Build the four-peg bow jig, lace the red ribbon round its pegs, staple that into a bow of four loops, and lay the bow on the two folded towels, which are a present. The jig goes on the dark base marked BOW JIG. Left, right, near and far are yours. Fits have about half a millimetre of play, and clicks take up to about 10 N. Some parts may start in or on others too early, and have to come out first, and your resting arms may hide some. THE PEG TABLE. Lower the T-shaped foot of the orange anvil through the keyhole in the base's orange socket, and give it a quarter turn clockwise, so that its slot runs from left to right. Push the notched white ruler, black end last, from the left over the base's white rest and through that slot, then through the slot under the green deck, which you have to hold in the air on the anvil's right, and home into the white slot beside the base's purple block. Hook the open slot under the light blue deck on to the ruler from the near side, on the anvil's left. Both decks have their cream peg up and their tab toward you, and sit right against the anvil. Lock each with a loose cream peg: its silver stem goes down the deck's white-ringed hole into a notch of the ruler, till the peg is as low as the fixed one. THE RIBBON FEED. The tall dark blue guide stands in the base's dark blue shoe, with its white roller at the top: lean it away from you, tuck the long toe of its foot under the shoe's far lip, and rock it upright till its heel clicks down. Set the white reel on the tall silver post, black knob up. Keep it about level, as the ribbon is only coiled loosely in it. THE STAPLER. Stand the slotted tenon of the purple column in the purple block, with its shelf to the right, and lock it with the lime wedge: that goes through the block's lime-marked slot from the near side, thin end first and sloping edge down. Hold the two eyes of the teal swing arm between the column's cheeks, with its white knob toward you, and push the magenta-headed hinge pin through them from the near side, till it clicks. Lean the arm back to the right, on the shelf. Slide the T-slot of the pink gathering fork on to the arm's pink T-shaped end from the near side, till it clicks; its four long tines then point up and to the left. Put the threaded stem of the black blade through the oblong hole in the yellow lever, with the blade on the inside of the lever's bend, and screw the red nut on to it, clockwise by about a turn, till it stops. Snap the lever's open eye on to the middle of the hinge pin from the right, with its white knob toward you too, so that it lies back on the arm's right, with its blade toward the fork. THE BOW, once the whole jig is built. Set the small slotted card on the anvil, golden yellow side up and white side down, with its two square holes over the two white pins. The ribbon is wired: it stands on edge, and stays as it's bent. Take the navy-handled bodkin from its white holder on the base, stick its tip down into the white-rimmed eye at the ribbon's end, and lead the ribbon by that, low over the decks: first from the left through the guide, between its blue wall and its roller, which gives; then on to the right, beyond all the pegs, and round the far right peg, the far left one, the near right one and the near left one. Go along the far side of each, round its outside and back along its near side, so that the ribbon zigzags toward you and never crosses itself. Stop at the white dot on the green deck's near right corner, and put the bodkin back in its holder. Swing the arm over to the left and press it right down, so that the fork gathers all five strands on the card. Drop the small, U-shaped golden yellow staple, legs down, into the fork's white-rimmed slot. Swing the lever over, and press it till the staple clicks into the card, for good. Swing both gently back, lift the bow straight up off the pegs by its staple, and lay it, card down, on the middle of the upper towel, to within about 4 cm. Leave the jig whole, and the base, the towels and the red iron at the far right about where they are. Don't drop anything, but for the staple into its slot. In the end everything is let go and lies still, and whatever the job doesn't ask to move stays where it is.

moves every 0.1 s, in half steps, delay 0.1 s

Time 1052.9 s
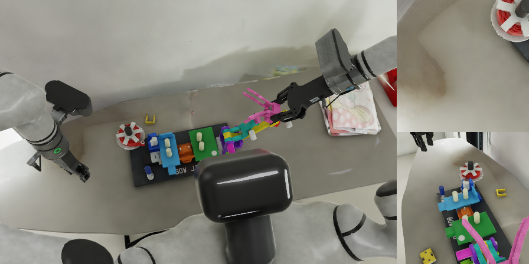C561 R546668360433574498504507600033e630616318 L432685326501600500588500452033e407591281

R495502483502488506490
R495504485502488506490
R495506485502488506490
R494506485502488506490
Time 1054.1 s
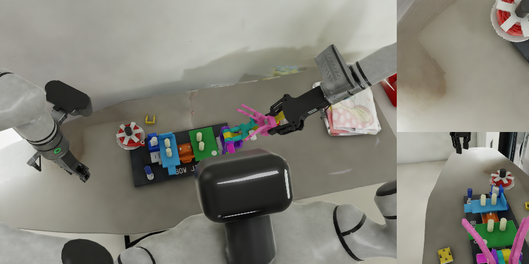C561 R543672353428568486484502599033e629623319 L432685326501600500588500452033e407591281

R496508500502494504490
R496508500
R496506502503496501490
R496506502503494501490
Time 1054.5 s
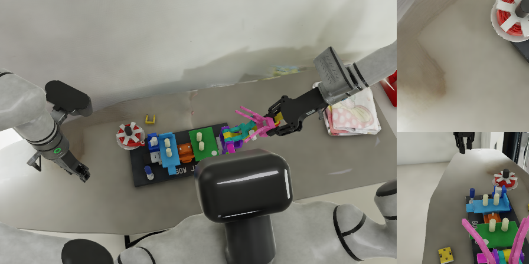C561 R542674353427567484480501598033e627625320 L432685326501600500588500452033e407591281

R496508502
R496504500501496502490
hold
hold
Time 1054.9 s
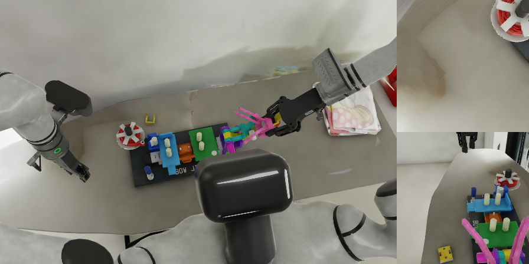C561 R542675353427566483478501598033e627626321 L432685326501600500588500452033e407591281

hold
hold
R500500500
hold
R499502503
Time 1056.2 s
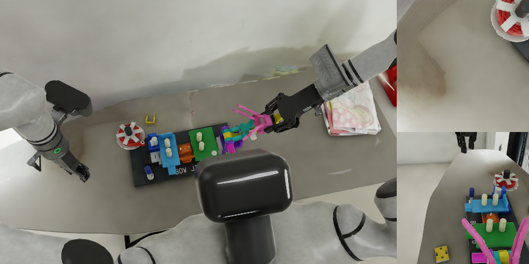C561 R541676356427566482477501597033e624627323 L432685326501600500588500452033e407591281

R499500507
R497500508
R500500509500498500490
R500500509
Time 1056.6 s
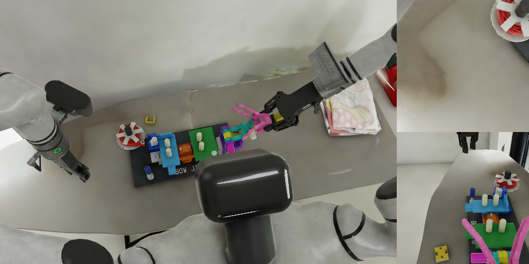C561 R541676357427566481475501597033e623627325 L432685326501600500588500452033e407591281

R499500507
hold
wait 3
R499500507
R496500511
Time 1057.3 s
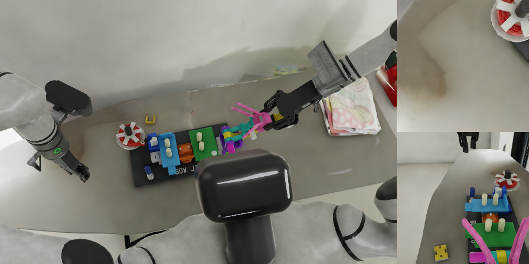C561 R541676358428566480474501597033e622626326 L432685326501600500588500452033e407591281

R497500508
R498500505
R498500505
R497500508
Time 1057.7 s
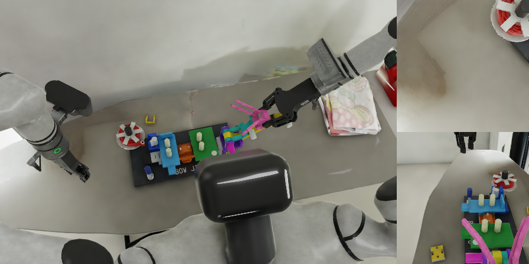C561 R541676359427566480474501597033e621626327 L432685326501600500588500452033e407591281

R499500507
R499500507
R499502507
R498500510
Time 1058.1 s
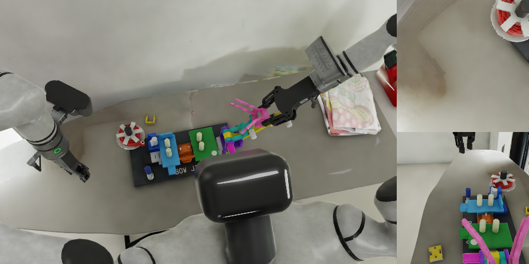C561 R540676361427566480474501597033e620626329 L432685326501600500588500452033e407591281

R499500507
R499500507
R498500510
R499500507
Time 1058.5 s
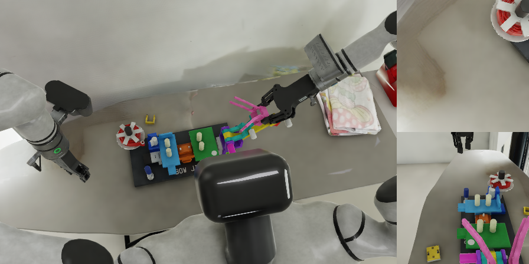C561 R540676362427566480474501597033e619626330 L432685326501600500588500452033e407591281

R499500507
R497500508
R496500506
R500500504
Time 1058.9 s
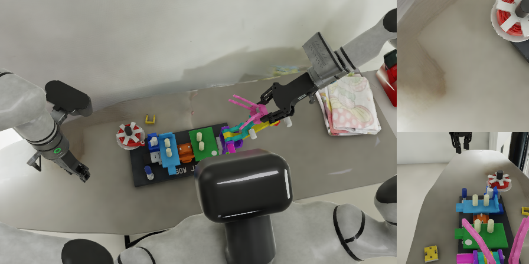C561 R540676363428566480474501597033e618626331 L432685326501600500588500452033e407591281

R500502504
R500500504
R500500504
R500500504
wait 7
R500500500
R502500495500504500490
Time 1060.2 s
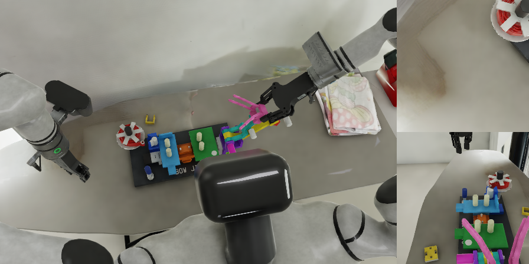C561 R539676363428566480474501596033e618626331 L432685326501600500588500452033e407591281

R503500492501508502490
R502502490501506502490
R503500492
R502500495
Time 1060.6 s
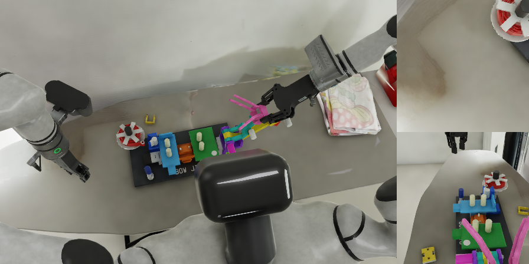C561 R540676363427566483478500597033e620627328 L432685326501600500588500452033e407591281

R500500496
R500500496
R500500496
R500500496
R500500496
R500500496
R500500496
R500500496
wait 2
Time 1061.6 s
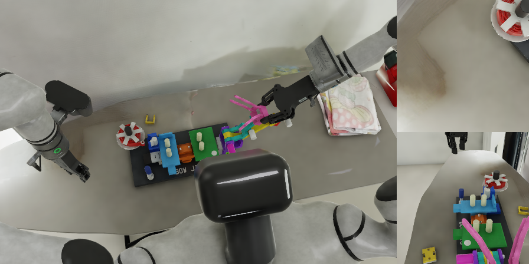C561 R540676362426566483478500597033e621627328 L432685326501600500588500452033e407591281

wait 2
R500500500500500500514 L488500498
R500500500500500500510 L476500495
R500500500500500500508 L469500494
L472500495
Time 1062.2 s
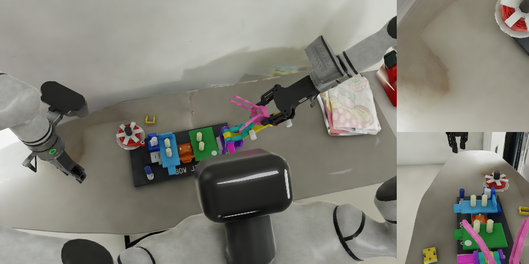C561 R540676362426566483478500597042e621627328 L430686326501600500588500452033e407591280

L472500495
L483500496
R505496502 L483500496
R510492502 L481498497
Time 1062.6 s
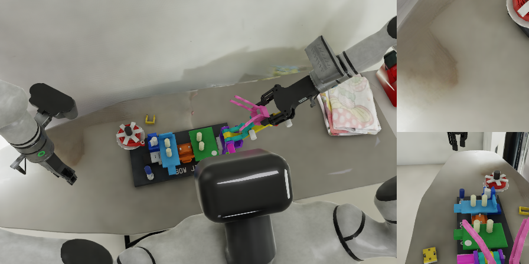C561 R540676362426566483478500597042e621627328 L425686325500600500588500452033e406590277

R512490503 L477498497
R511490504 L481500495
R511492504 L483500496
R508492503 L483500496
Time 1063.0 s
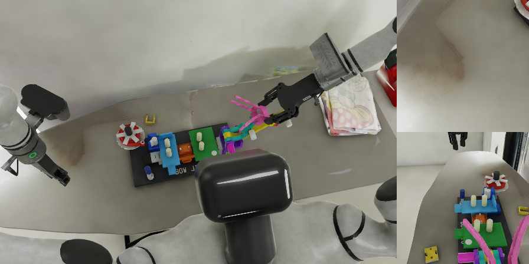C561 R542674362426565483478501597042e621626328 L421686324501600500588500452033e406590275

R506492504 L486500497
R506492504 L488500497
R506494504 L491498500
R506494504 L494498501
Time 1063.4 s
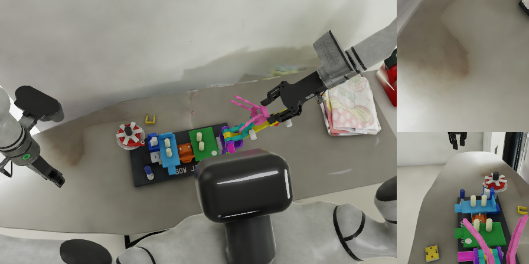C561 R543673363426566483478501597042e622625328 L418686323501600500588500452033e406590274

R506492504
R506492504
R508492503
R508492503
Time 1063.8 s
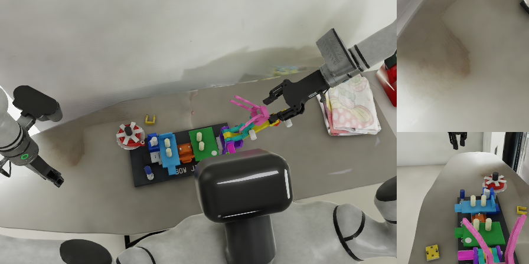C561 R545672363426566483478501597042e622624328 L418686323501600500588500452033e406589274

R506492504
R506492504
R506492504
R508492503
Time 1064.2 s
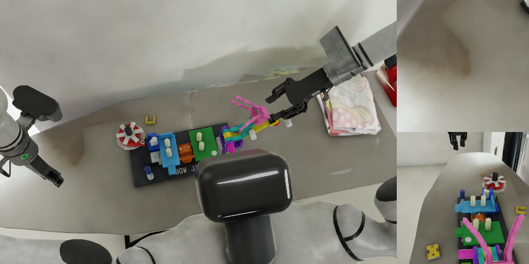C561 R546671363426566483478501597042e622623328 L418685323501600500588500452033e406589274

R508492503
R506494504
R502496504
hold
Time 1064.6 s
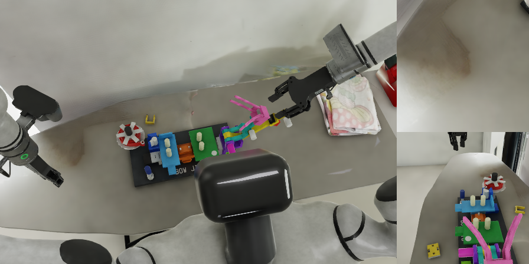C561 R547670363426566483478501597042e622622328 L418685323501600500588500452033e406589274

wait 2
R498492496e504494498
R491476480498498496500e507488497
R484462457495496493500e510480493
R482452434494490492500e512472493
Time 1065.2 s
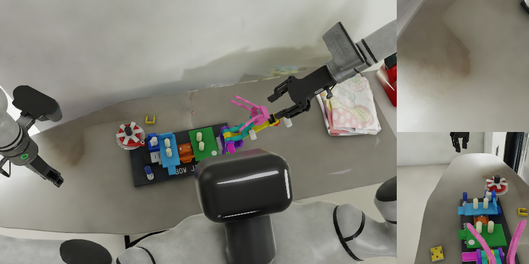C561 R546666360428566481477502597042e623620327 L418685323501600500588500452033e406589274

R488452416494488487500e515466489
R494460405495490483500e516462487
R503472401493490479500e513462485
R511484410493492479500e510466489
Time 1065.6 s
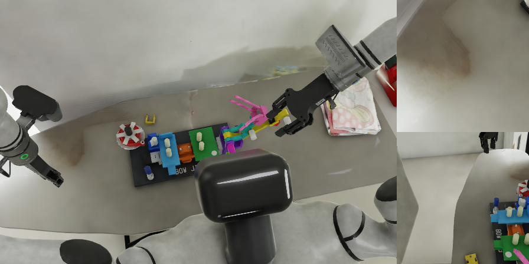C561 R543658345435571474471509595042e625615326 L418685323501600500588500452033e406589274

R515492428497494482500e507474491
R511498456499496487500e506484493
R506502484e501492497
hold
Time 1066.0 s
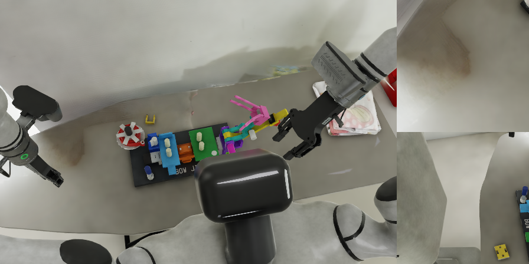C561 R545656330446578468469516594042e627610324 L418685323501600500588500452033e406589274

hold
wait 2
R496506500e497504503
R487518501498500494500e486508517
R474534500495498489500e468514538
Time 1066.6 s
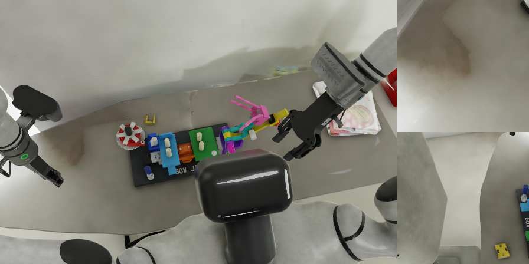C561 R545656330446578468469516594042e627609324 L418685323501600500588500452033e406589274

R460548498497496484500e450520555
R449560494499494477500e430520565
R442568488503490472500e411516571
R438572488511486471500e395512570
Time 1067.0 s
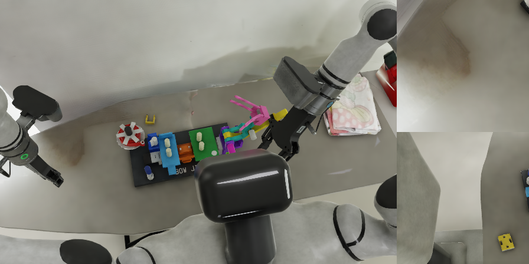C561 R537668329460585465471524593042e615613335 L418685323501600500588500452033e406589274

R439576485517484469500e379504563
R442574486523482468500e370496552
R447568488529480472500e366492538
R453558492534480477500e372488523
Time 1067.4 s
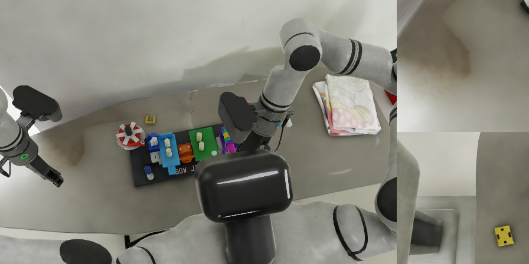C561 R528682327482594472469521593042e595614346 L418685323501600500588500452033e406589274

R459550496533482481500e384486509
R465540500529482487500e402486499
R474528500525486491500e426490495
R485516500515490495500e455494496
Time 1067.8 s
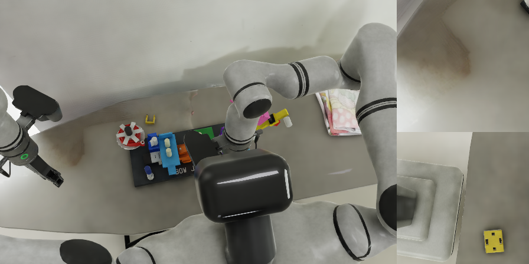C561 R520693327499600496460504592042e571611349 L418685323501600500588500452033e406589274

R492506497506494498500e481498497
hold
hold
hold
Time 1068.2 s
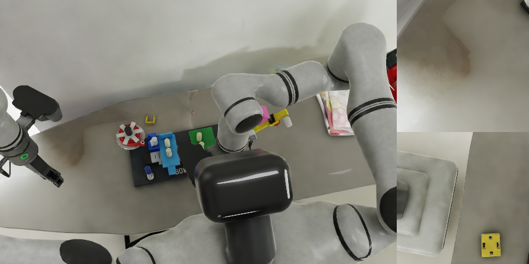C561 R518695327500600500457500590042e566610348 L418685323501600500588500452033e406589274

hold
R497512499
R492522497
R489528494
R488528492
R491528493
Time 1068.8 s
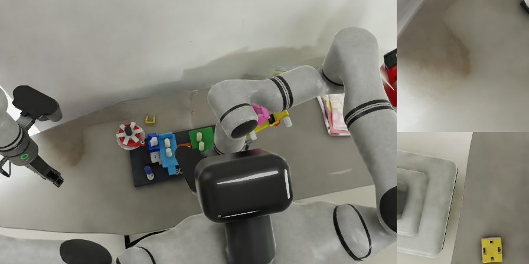C561 R517699326501600500457500590042e564613348 L418685323501600500588500452033e406589274

R491528493
R491526493
R491522493
R491518495
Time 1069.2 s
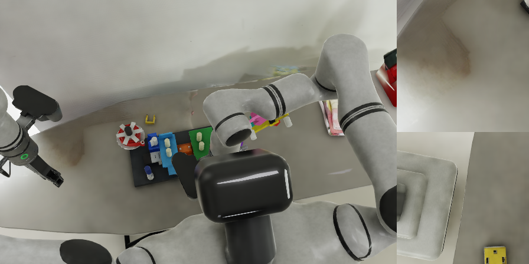C561 R515704325501600500457500590042e562616347 L418685323501600500588500452033e406589274

R495516498
R497518497
R498518496
R497516497
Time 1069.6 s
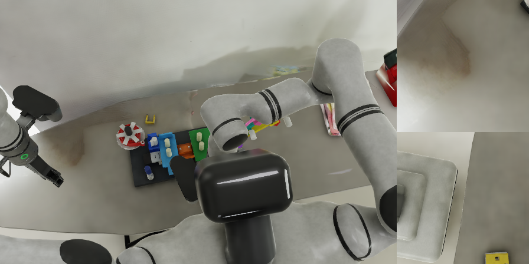C561 R514707325501600500457500590042e561618347 L418685323501600500588500452033e406589274

R497514499
R497512499
R499510498
R499510498
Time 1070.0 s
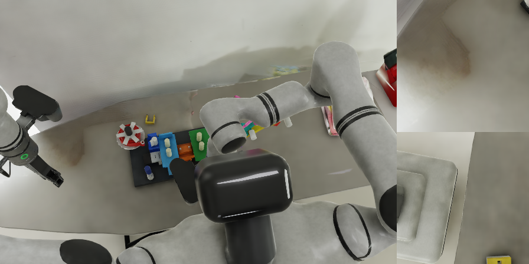C561 R514710325501600500457500590042e561620347 L418685323501600500588500452033e406589274

R499510498
R499510498
R499512498
R499512498
